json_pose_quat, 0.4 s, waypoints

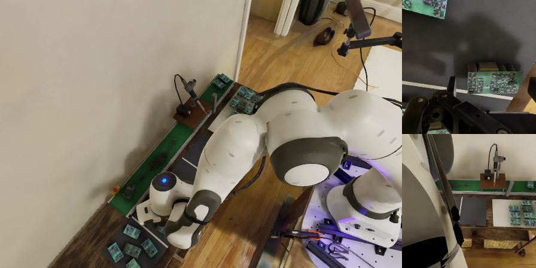R 508 382 23, -3 26 -97, -99 -12 0, 88. Camera 311 430 993, 27 -43 -86, -85 -53 0
{"arm": {"position": [0.508, 0.382, 0.023], "rotation": [0.087, -0.743, 0.656, 0.098], "gripper": 0.088}}

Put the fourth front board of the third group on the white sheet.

{"arm": {"position": [0.506, 0.379, 0.023], "rotation": [0.084, -0.742, 0.658, 0.098]}}
